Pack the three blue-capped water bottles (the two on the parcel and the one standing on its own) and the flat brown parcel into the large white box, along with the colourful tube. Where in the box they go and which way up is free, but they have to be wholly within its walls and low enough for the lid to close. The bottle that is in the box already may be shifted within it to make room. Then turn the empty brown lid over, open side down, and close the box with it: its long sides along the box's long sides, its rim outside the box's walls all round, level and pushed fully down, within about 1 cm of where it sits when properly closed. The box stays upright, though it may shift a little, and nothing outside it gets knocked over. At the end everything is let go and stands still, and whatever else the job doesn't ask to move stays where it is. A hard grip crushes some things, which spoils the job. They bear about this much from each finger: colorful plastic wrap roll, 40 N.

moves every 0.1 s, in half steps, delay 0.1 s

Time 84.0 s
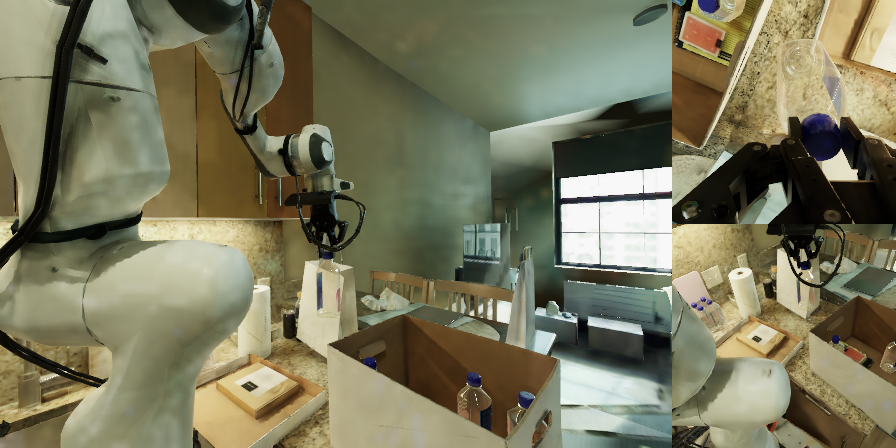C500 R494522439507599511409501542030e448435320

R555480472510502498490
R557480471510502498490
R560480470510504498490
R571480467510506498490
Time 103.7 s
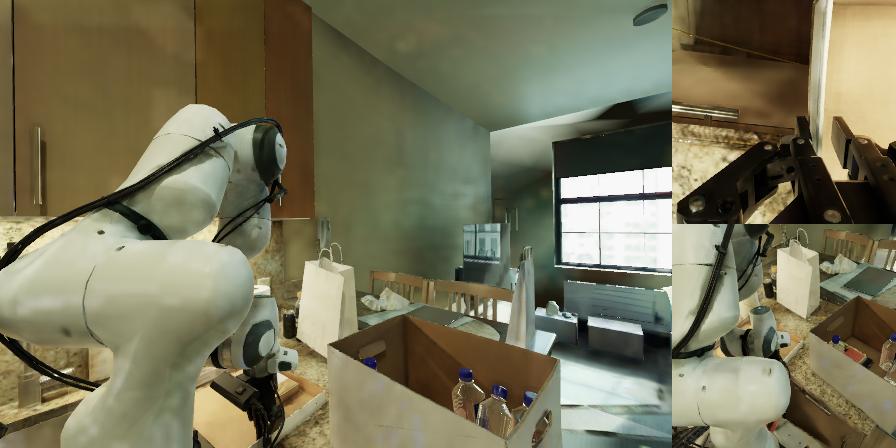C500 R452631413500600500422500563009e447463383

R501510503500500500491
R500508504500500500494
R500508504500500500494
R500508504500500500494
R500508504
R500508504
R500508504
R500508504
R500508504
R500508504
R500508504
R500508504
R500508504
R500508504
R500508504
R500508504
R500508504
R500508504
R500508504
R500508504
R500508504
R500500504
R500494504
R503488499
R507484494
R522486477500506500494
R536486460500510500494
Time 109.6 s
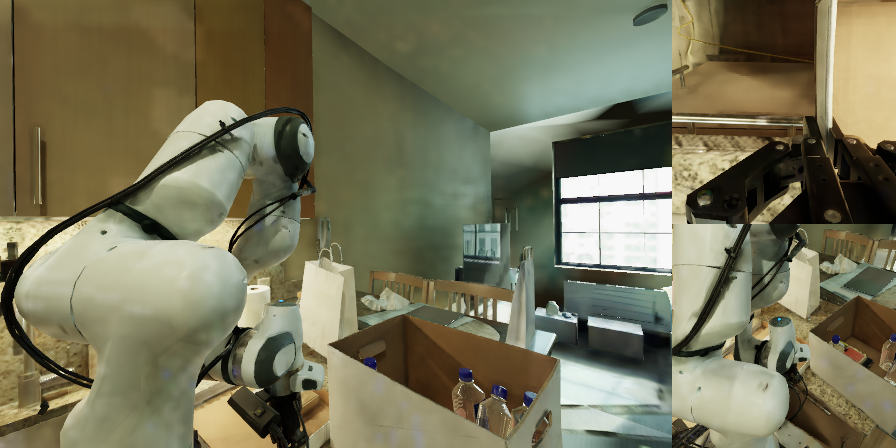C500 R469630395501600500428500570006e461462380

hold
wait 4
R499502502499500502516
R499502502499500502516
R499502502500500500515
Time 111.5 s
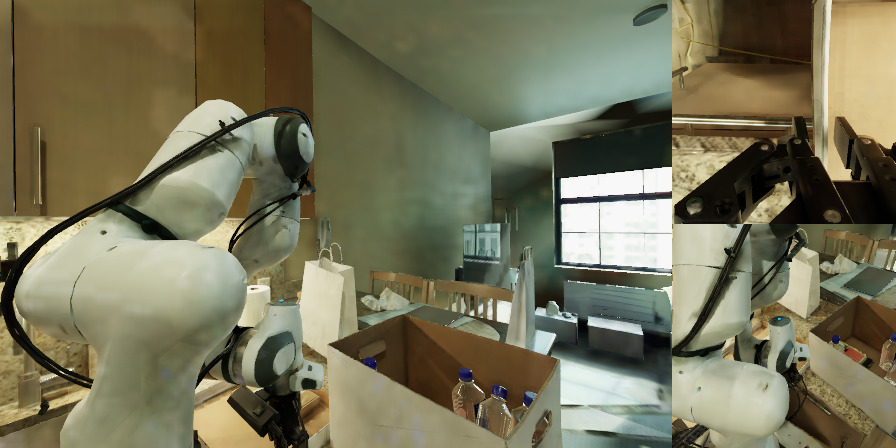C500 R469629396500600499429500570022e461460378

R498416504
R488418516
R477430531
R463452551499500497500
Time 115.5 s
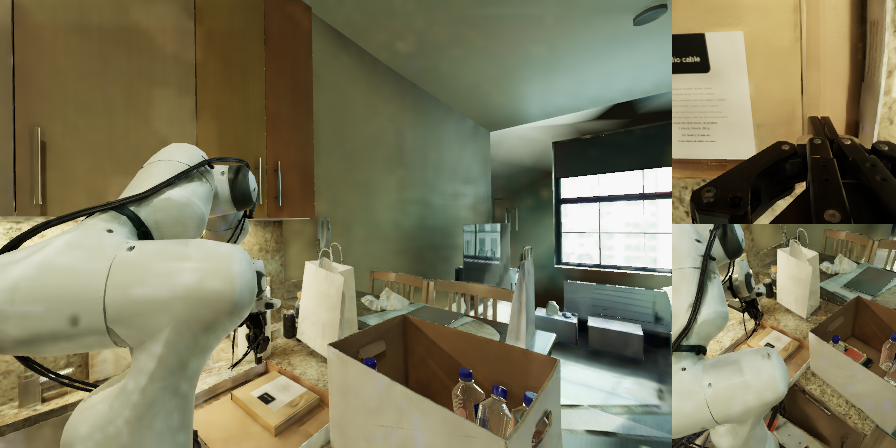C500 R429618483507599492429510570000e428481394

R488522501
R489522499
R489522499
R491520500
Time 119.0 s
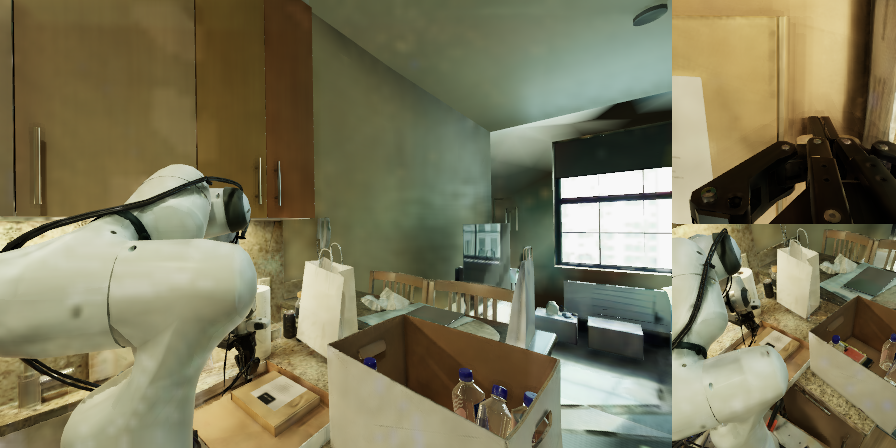C500 R422635480510599490425514565000e423492397

R497518512
R498518510
R498518508
R499518506
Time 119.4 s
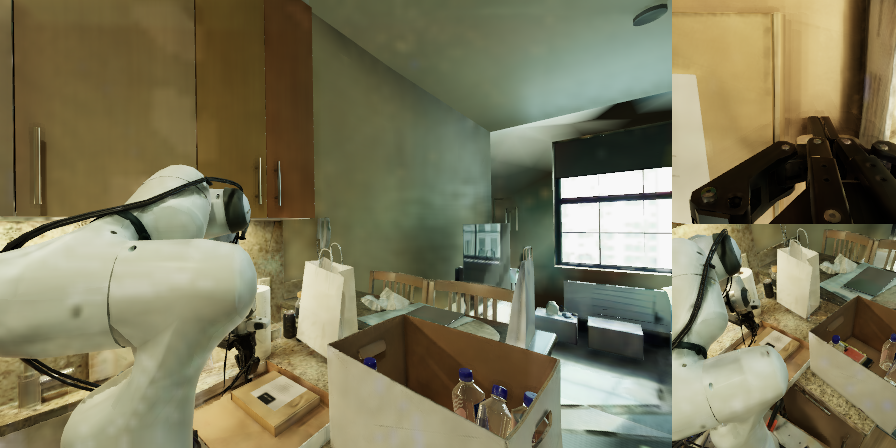C500 R422635481510599491425513565000e423492397

R498518504
R499518502
R499518502
R499518502
R499518502
R499518502
R499518502
R499518502
R499518502
R500504500
R499492497500500500500
R499484497
R500478496499500497500
R505474489
R511470485495500496500
R526472472494500493500
R542472458491500491500
R555472444490498489500
R565474431486498487500
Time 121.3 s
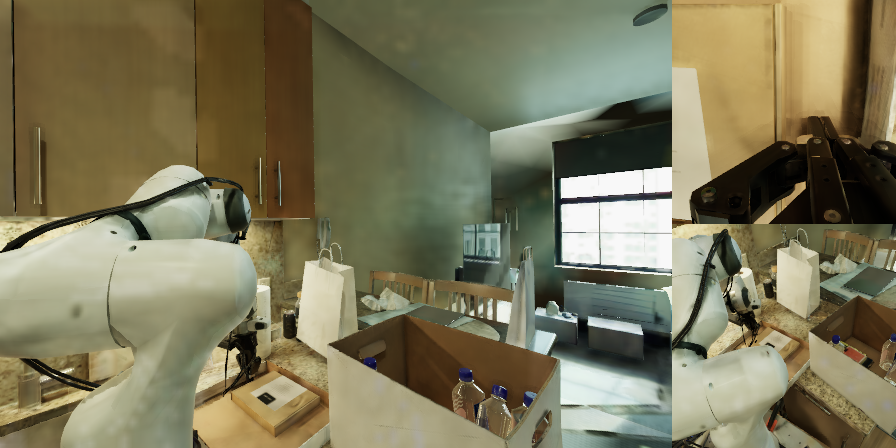C500 R424635481511599491426514566000e423492397

R570474420484498486500
R573474415484500486500
R573476408483500485500
R574476406483500485500
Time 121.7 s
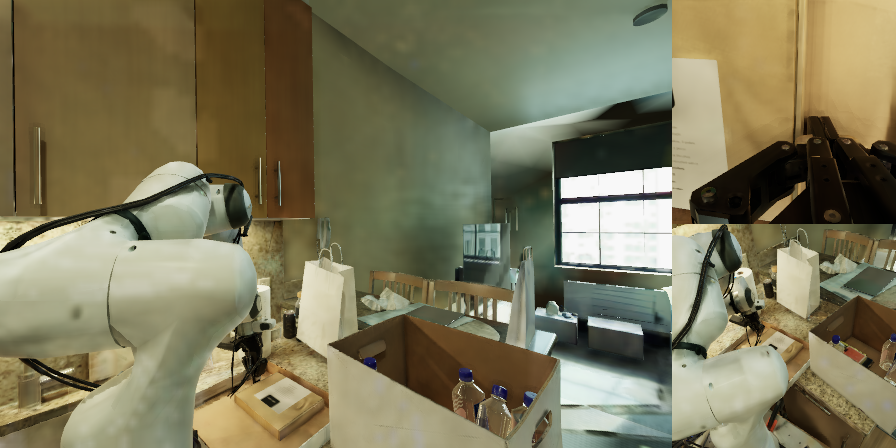C500 R432634475515598488427519565000e424490397

R557476419486498487500
R500500500500500500500
R500500500
R497500503
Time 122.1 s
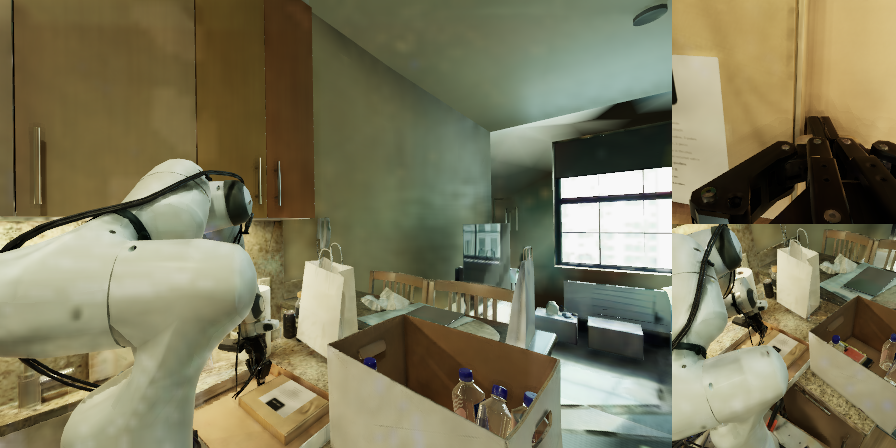C500 R434634474517598487427521565000e424489396

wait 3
R492494494498500499500
R487486490495500497500
R483482484493500497500
R483476479491500496500
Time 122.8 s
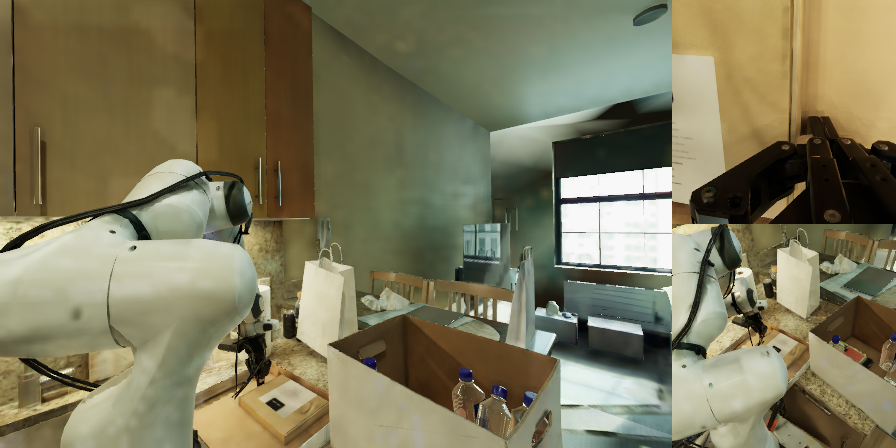C500 R433634474516598487427521565000e424489396

R493476472490500493500
R505474469490500493500
R521474464490500493500
R534474456489500490500
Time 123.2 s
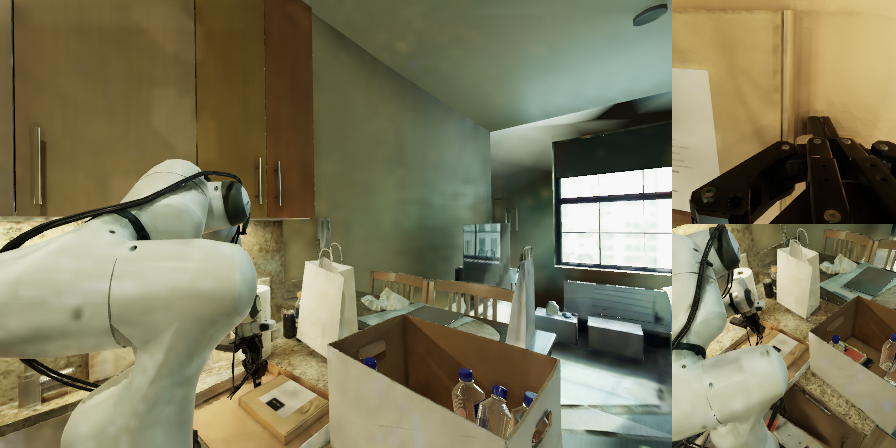C500 R432634473517598486427522565000e423489396

R544474448489500490500
R550474439489500490500
R554474435489498490500
R554474430489498490500
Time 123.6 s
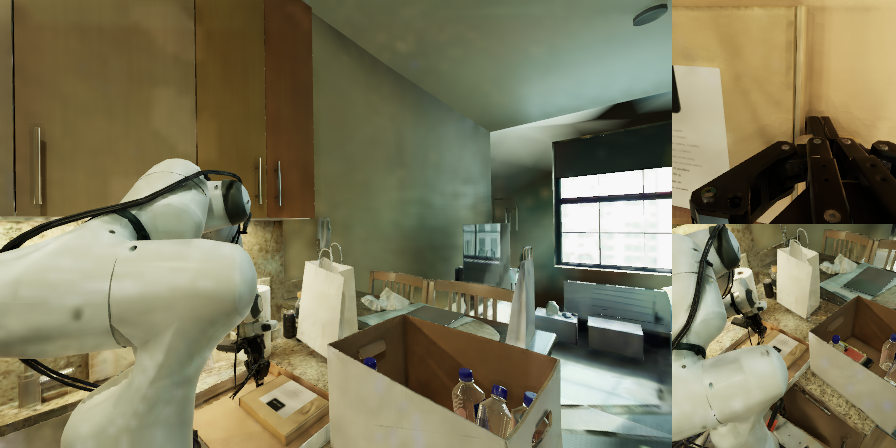C500 R435634471518597484428524565000e423488396

R554476430489498490500
R551476433491496491500
R543476441492496494500
R500500500500500500500
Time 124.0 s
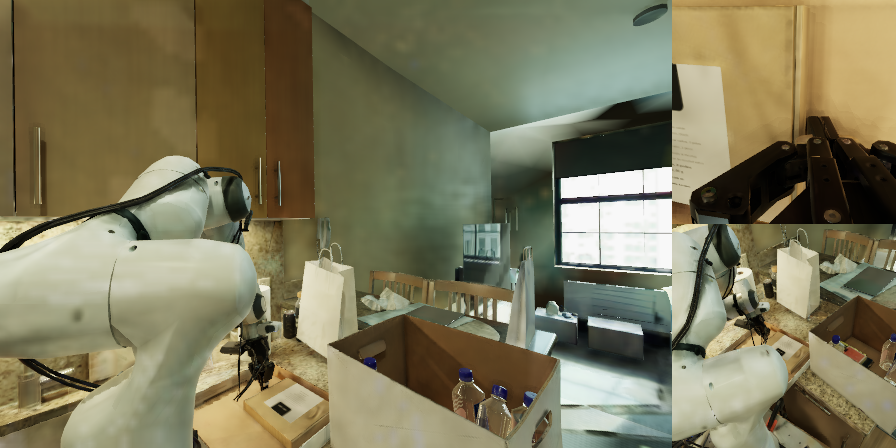C500 R439634467520596482429527565000e424487396

hold
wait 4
R495492497498498499500
R492484494495498496500
R491478491494496495500
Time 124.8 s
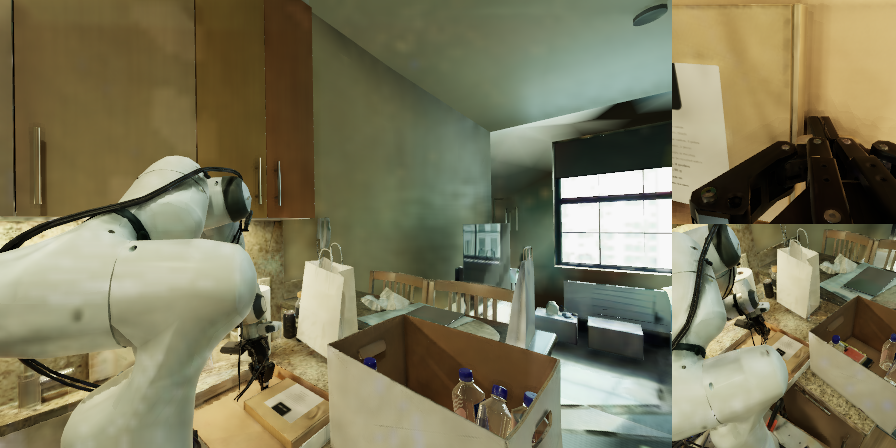C500 R439634468520596482429527565000e424487396

R491472487492496494500
R496472485492496494500
R502472486492498494500
R508472488493498492500
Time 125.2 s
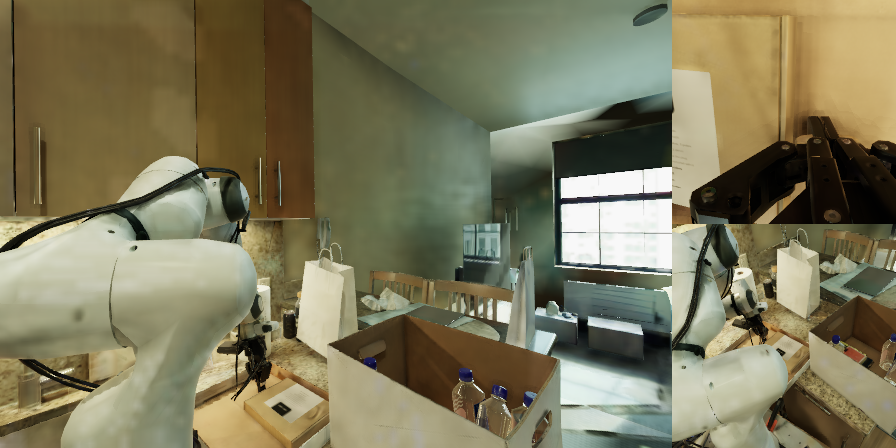C500 R436634468520596482428527564000e423487395

R510474487494500493500
R516474483494500493500
R523474478494500493500
R527474475495498496500
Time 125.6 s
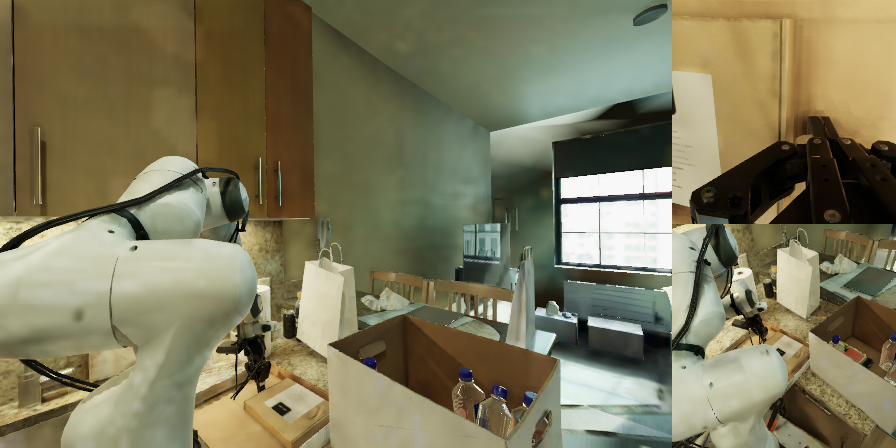C500 R437634467521596481428528564000e423487395

R529476471495498496500
R529476465495498496500
R528476462
R528474462
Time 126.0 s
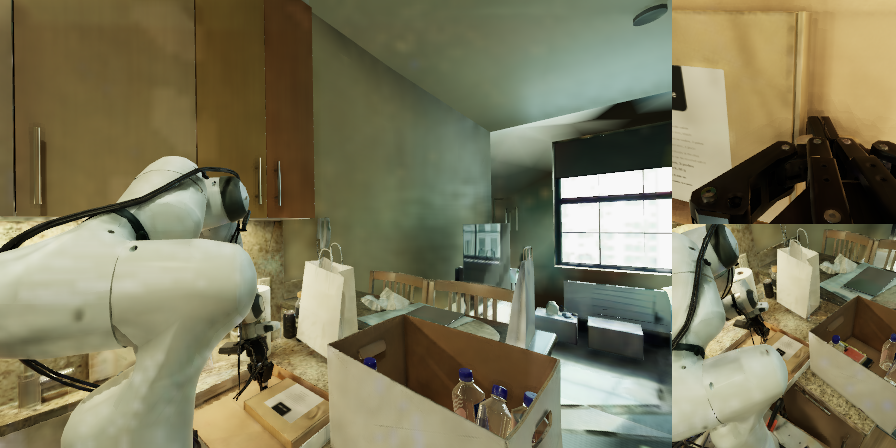C500 R439634466523595480429530564000e423487395

R528472462
R530474463
R530474463
R523474469
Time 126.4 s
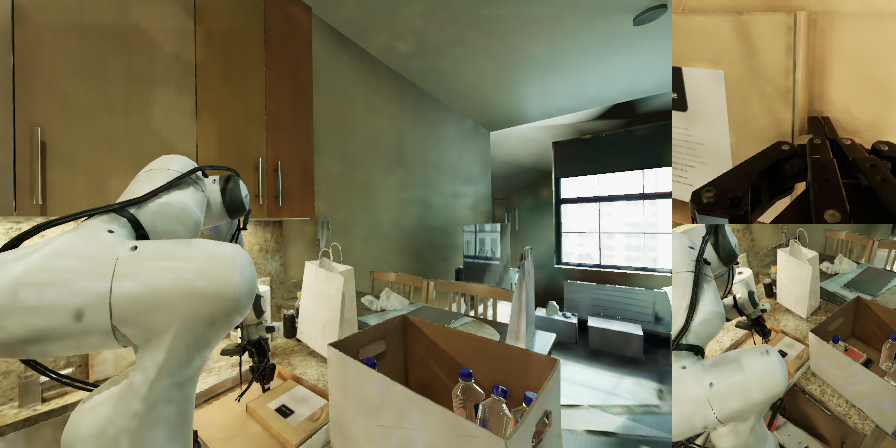C500 R442634463523595479430531564000e423486395

R522476471
R522478471
R522480472
R522482471
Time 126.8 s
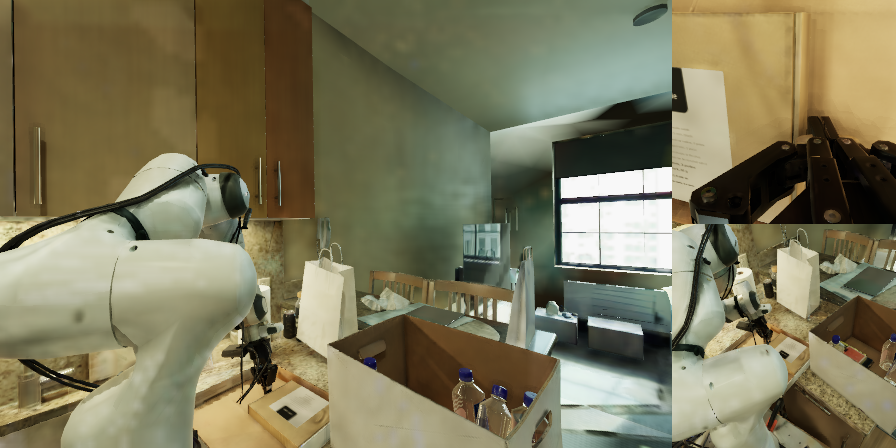C500 R444634462524595479430531564000e423485395

R525484470
R522484471
R522484472
R519484473
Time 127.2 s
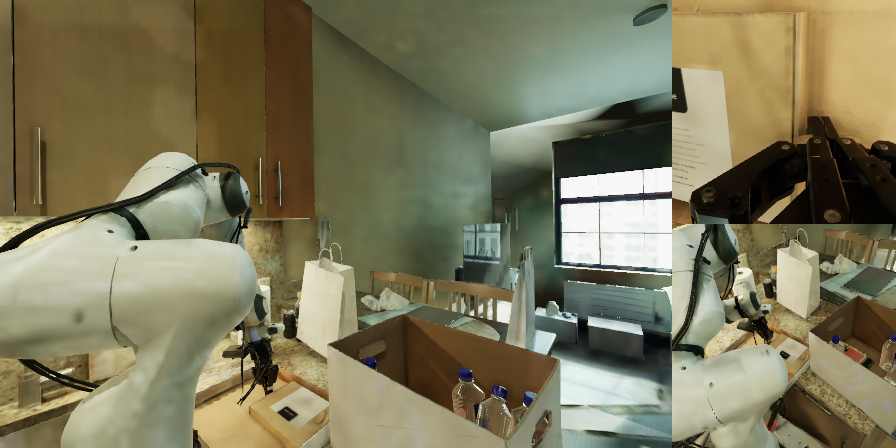C500 R444634461524595480430531564000e424485395

R518484475
R515484476
R508484482
R503488488
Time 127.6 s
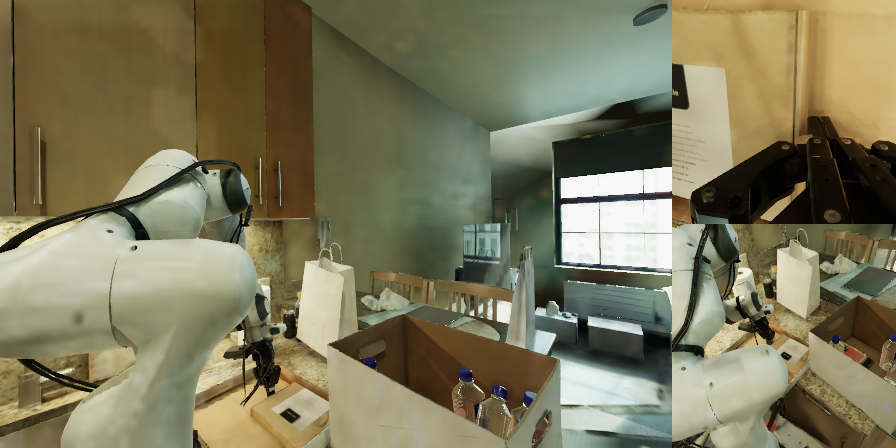C500 R447633459524595480429531563000e424483394

R500492496
hold
hold
R498504499
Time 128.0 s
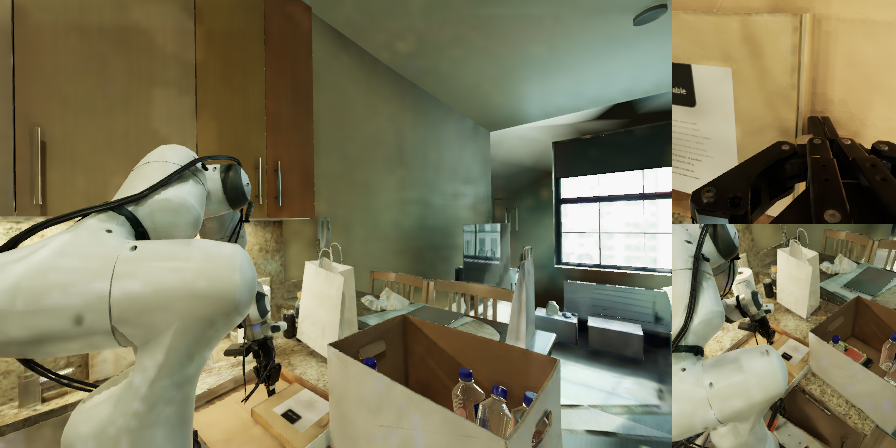C500 R447632458523595480428531562000e425481393

R498504499
R497504501
R499504502
R499504502
R499504502
R499504502
R499504502
R501506498
R503508495
R506508492
R509506491
R512502488
R513498486
R516490485
R516484483
R516472483
R519462482
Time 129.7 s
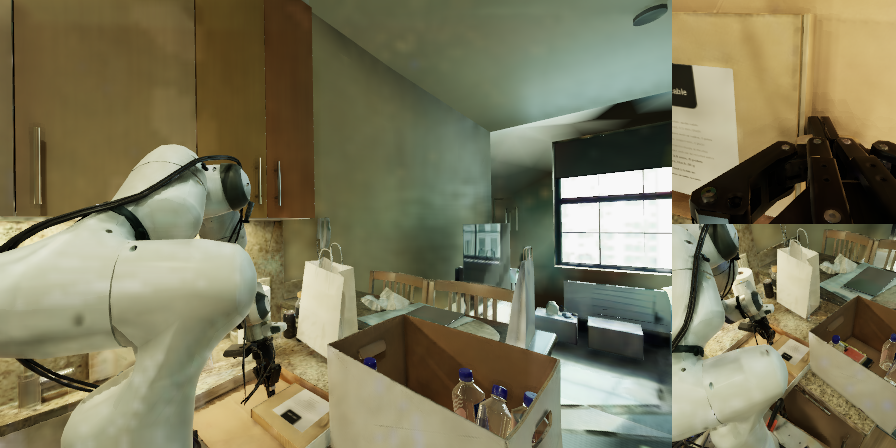C500 R447632458523595480428531562000e425480393

R519452482
R520444481
R521436479
R523432475
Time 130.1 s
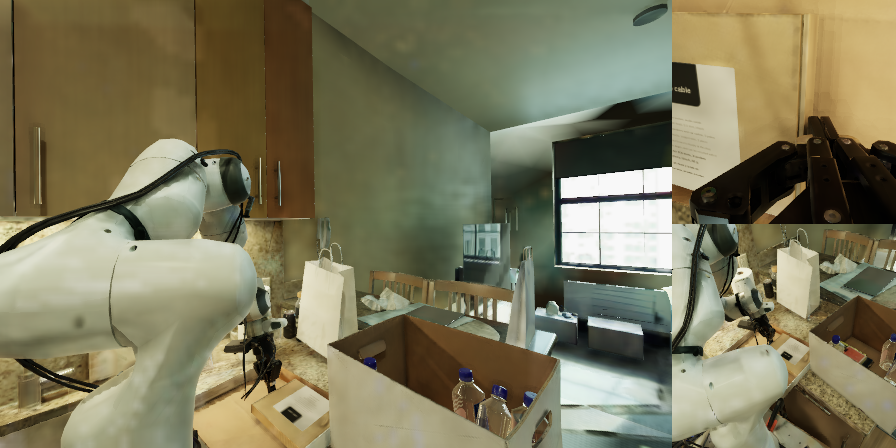C500 R447627458523596481428530563000e425477391

R524426472
R526422468
R530416463
R534412460
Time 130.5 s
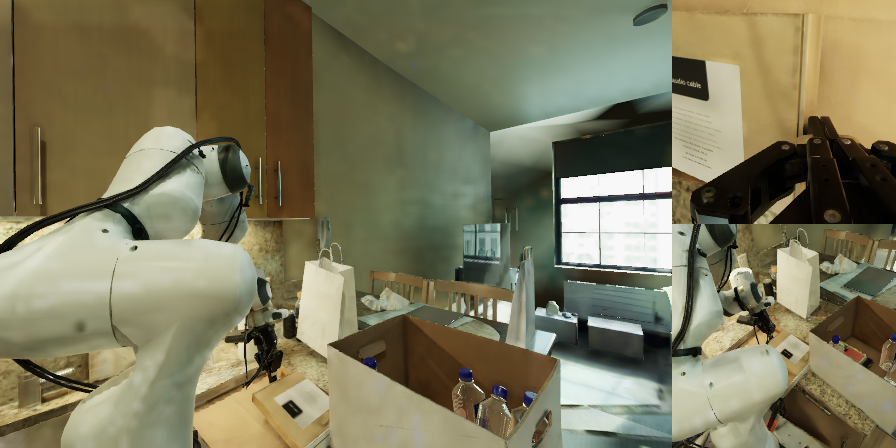C500 R449620457523596482428529563000e426471388

R538410456
R540410452
R544412448
R547414442494502499500
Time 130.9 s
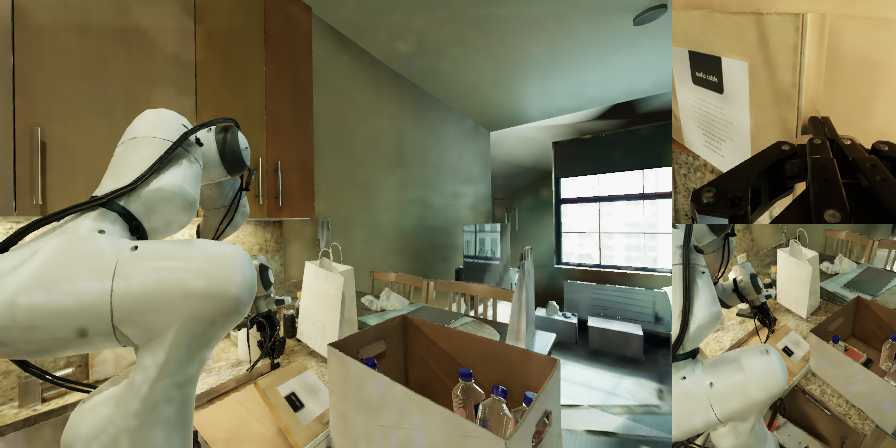C500 R452607455523596482428529563000e429462381

R551418438494502499500
R553422434494500499500
R556426431
R558430428
